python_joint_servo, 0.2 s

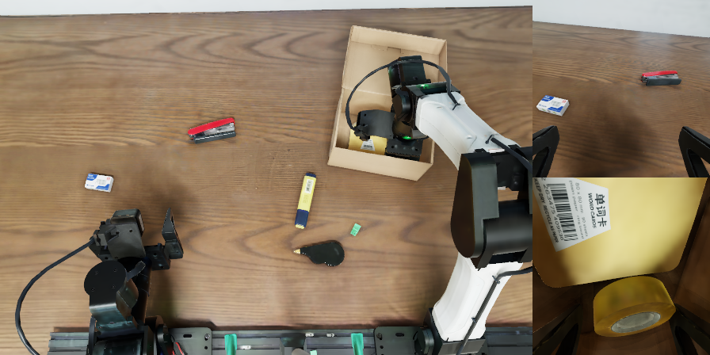R joints 5 117 79 -43 11 -73, 410 -242 26, 16 -18 -97, 96 -19 20, 68. L joints 7 0 8 -28 4 -2, 218 264 138, 93 4 -36, 7 -100 6, 93. Camera 28 37 895, 33 1 -95, -1 -100 -1
right.servo_j([0.086, 2.048, 1.382, -0.743, 0.192, -1.272])
right.gripper.move(0.068)
left.servo_j([0.116, 0.007, 0.132, -0.493, 0.077, -0.030])
left.gripper.move(0.093)

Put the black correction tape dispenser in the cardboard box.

right.servo_j([0.085, 2.005, 1.448, -0.813, 0.193, -1.271])
